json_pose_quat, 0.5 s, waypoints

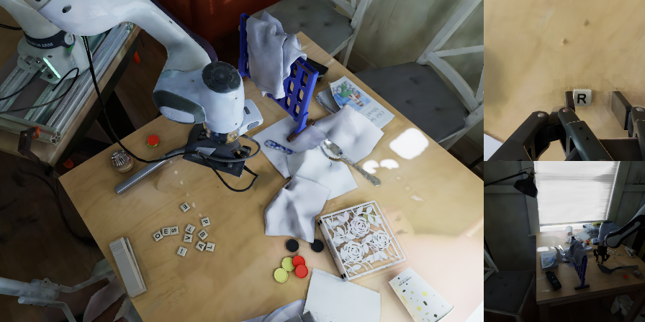R 564 -172 19, -3 1 -100, -100 2 3, 45. Camera 727 -548 820, -13 43 -89, 96 29 0
{"arm": {"position": [0.564, -0.172, 0.019], "rotation": [0.006, 0.698, -0.716, -0.016], "gripper": 0.045}}

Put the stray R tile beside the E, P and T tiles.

{"arm": {"position": [0.574, -0.173, 0.012], "rotation": [0.003, 0.697, -0.717, -0.003], "gripper": 0.044}}
